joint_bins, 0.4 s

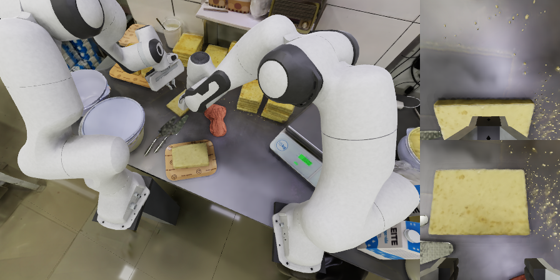R joints 34 43 13 -105 -15 158 42, 459 158 69, 10 17 -98, 86 -51 0, 59. L joints 14 31 -14 -121 -17 138 0, 529 296 68, -20 -32 -93, 86 -51 -1, 0. Camera -124 -42 802, 46 10 -88, 19 -98 -2

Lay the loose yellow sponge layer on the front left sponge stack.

128 129 128 129 129 128 128 203 128 129 128 128 128 128 129 0
